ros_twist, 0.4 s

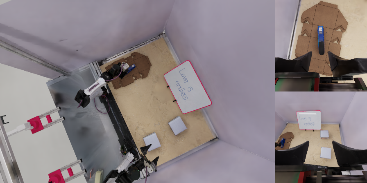R 196 -277 454, 97 8 -21, 7 -100 -6, 89. L 264 383 101, 71 13 -70, 18 -98 0, 65. Camera 236 43 1490, 4 8 -100, 89 -45 0

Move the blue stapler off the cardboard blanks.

right_twist: {linear: {x: 0.000, y: 0.000, z: 0.000}, angular: {x: 0.00, y: 0.00, z: 0.00}}
right_gripper: {position: 0.089}
left_twist: {linear: {x: 0.043, y: 0.004, z: -0.065}, angular: {x: -0.02, y: 0.00, z: 0.06}}
left_gripper: {position: 0.065}
